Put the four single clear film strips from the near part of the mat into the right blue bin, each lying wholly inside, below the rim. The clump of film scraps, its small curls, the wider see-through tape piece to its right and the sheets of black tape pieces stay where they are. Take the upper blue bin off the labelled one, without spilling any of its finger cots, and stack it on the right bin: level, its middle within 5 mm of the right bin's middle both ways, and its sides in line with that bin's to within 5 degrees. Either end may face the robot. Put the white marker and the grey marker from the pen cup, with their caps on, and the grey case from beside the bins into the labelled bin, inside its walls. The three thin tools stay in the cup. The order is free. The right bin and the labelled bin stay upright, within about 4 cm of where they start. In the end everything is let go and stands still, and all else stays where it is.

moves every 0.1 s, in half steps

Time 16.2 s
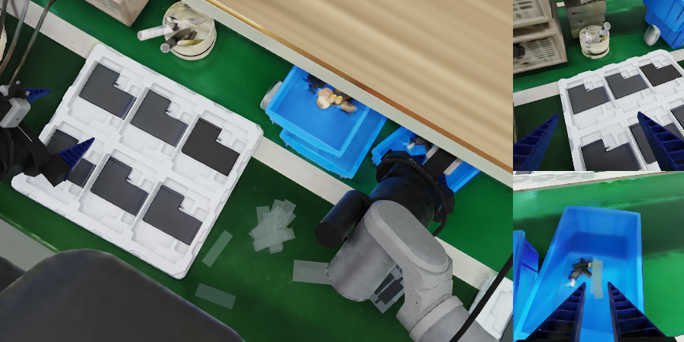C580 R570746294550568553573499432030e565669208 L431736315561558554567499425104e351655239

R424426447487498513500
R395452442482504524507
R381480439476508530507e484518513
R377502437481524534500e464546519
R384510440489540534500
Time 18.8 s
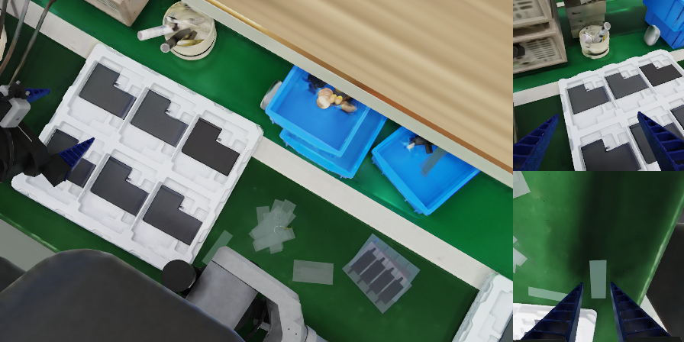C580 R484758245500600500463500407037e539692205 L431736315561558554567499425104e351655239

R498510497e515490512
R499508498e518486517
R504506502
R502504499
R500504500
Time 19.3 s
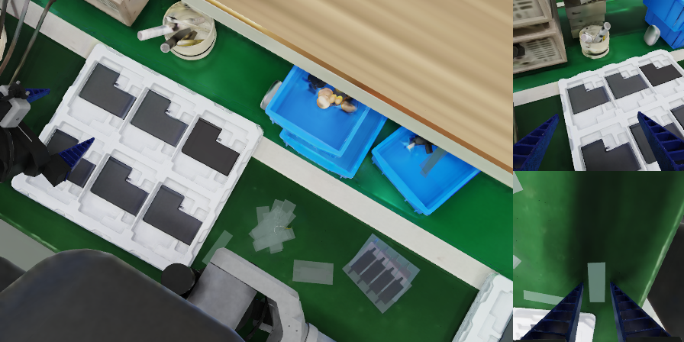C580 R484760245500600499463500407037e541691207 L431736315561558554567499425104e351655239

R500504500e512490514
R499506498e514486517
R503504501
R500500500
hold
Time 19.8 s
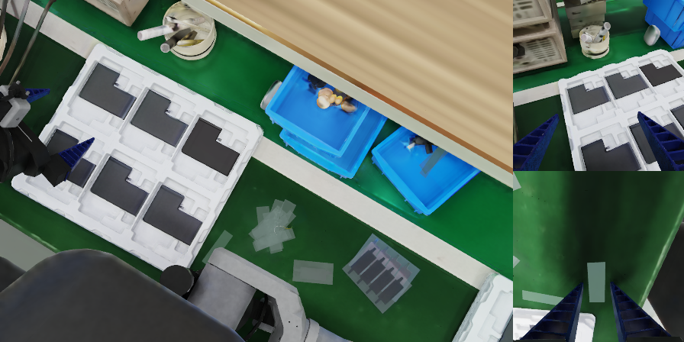C580 R484760245500600500463499407037e543689209 L431736315561558554567499425104e351655239

R500498500
hold
R502498499500500500469
R502498499500500500469
R500498500500500500482
R500498500500500500488
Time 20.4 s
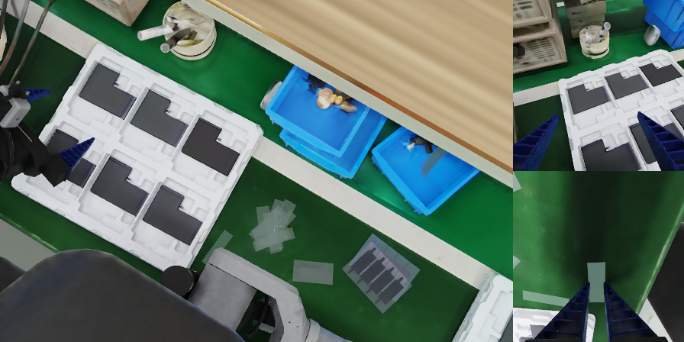C580 R484760245500600500463500407020e543689209 L431736315561558554567499425104e351655239

R501488502500500500488
R502476503500500500488
R508460509e519478528
R513448513e526468536
R513466513
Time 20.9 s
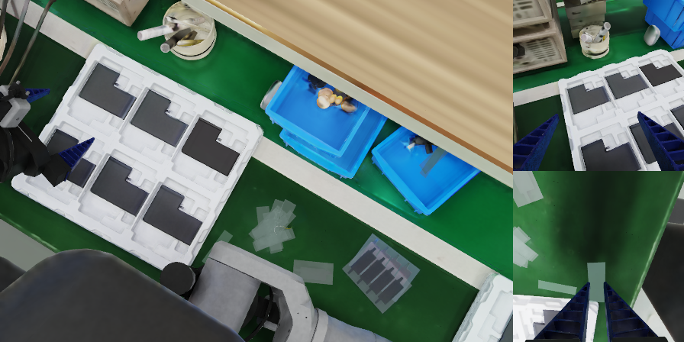C580 R485753246500600499463499407020e546686213 L431736315561558554567499425104e351655239

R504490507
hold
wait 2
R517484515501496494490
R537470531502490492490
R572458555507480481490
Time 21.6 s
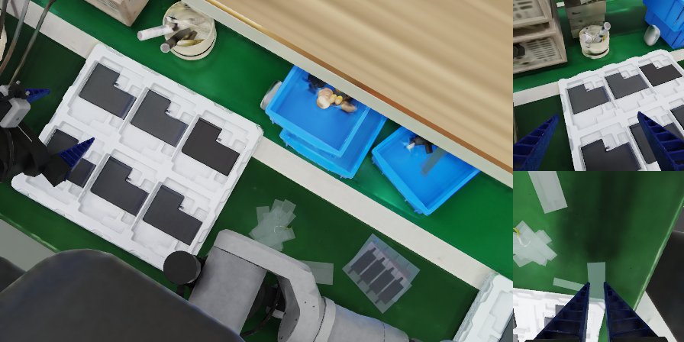C580 R491748250505600500469502405020e549681218 L431736315561558554567499425104e351655239

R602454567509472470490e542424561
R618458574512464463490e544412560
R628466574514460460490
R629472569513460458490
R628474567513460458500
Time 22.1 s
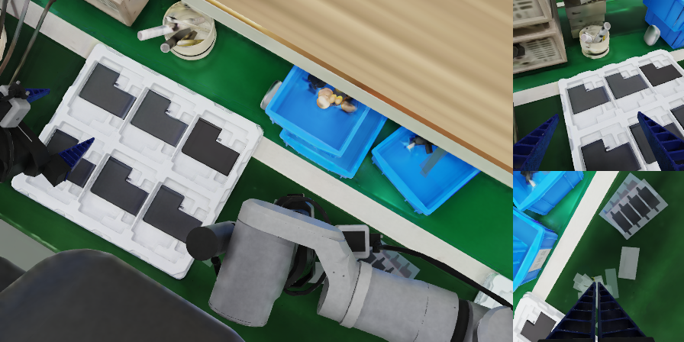C580 R522739268535592518506517402005e558664227 L431736315561558554567499425104e351655239

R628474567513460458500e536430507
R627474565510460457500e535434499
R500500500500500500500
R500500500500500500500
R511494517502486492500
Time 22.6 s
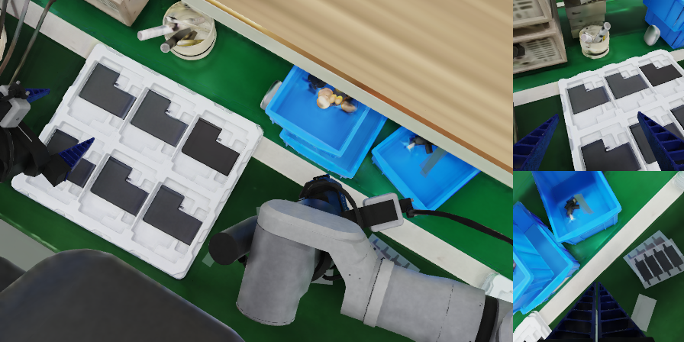C580 R537736277546583530527519406005e562656228 L431736315561558554567499425104e351655239

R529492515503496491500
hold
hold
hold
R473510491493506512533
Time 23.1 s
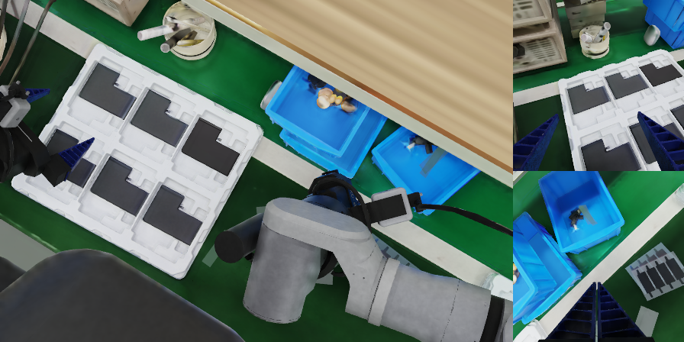C580 R538736277547583530527518405010e562656228 L431736315561558554567499425104e351655239

R447520482488510522533
R423526477484514530521
R409532471480518535500
R403532473479520538500
R405534472479522538500e482524505
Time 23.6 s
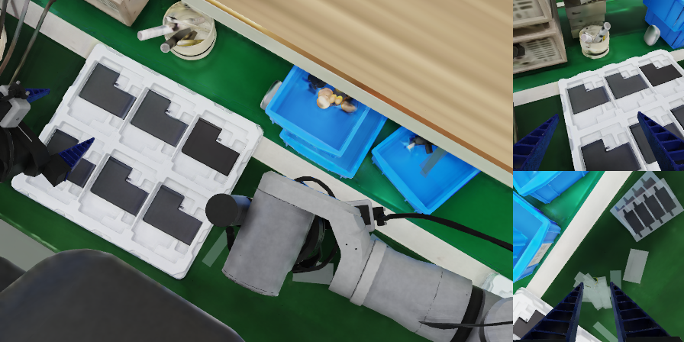C580 R519742270527596511511509401037e559661230 L431736315561558554567499425104e351655239

R419528474483518533500e484522501
R434524479484514527500
R463514488491508515500
R488504500
hold
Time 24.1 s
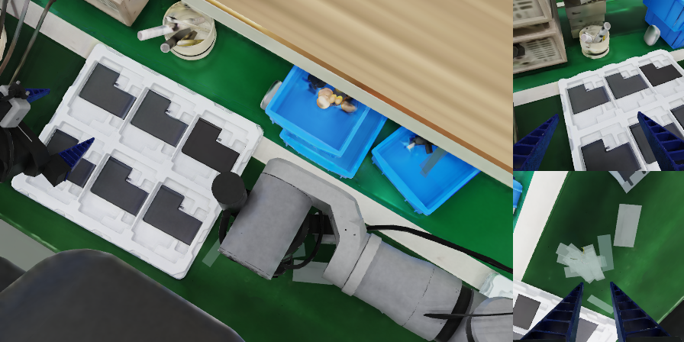C580 R506747266509600499500499400037e556665230 L431736315561558554567499425104e351655239

hold
hold
hold
R503504498500478500540
R504508495498456501540
R510512493497446502528
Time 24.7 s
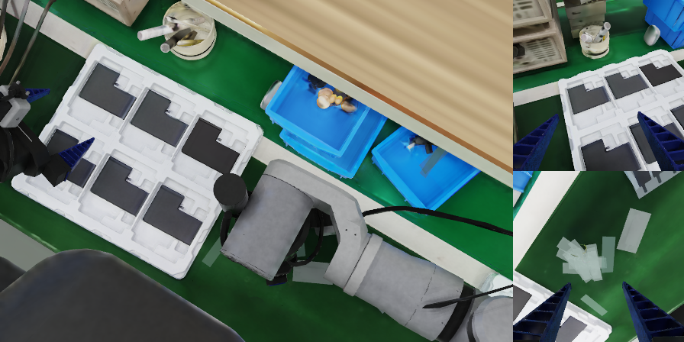C580 R506748266507600500522499402073e556664230 L431736315561558554567499425104e351655239

R511512495497444502509
R513512494498444501500
R510512493498442501500e506500494
R512514492498442501500e503502493
R509514492497444502500
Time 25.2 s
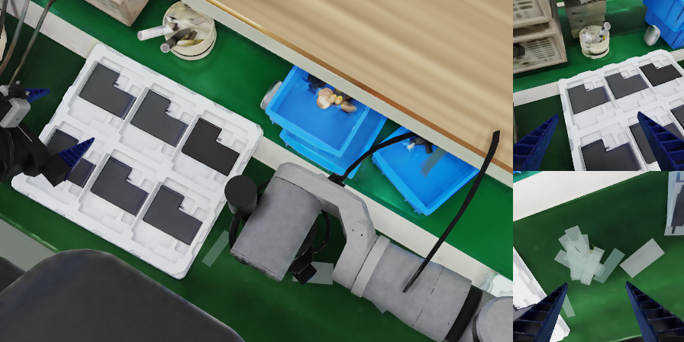C580 R508751264505600502569498428078e558662229 L431736315561558554567499425104e351655239

R511514491497444502500
R511512495498444501500
R512512492498444501500
R510512493498442501500
R512514492496442501500e501502497
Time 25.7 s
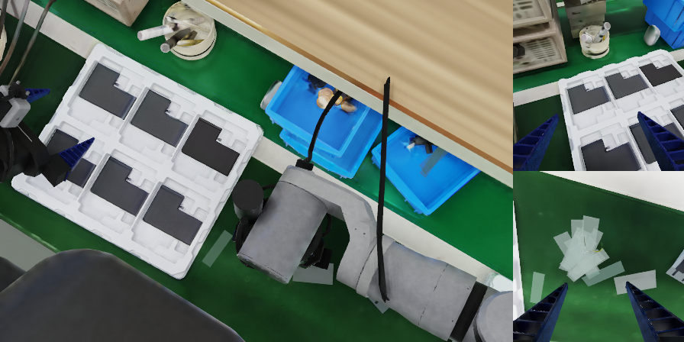C580 R510754263502600502597499475078e558660230 L431736315561558554567499425104e351655239

R512512492496444501500e501504497
R509512492497448502500
R507512493498450501500
R508506497500472500500
R503502498500494500500
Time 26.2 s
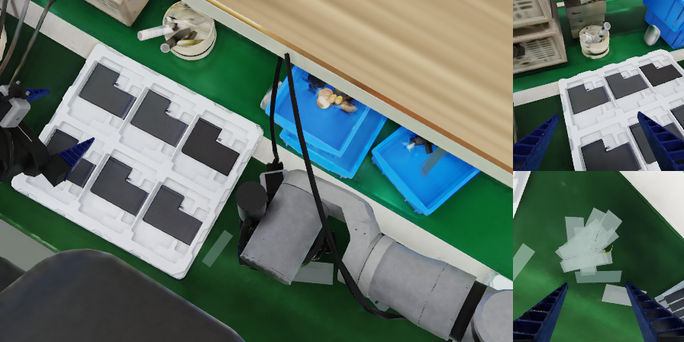C580 R512757261500600500599500512078e558659230 L431736315561558554567499425104e351655239

hold
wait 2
R503504501
R503508501
R504510499
R502512499
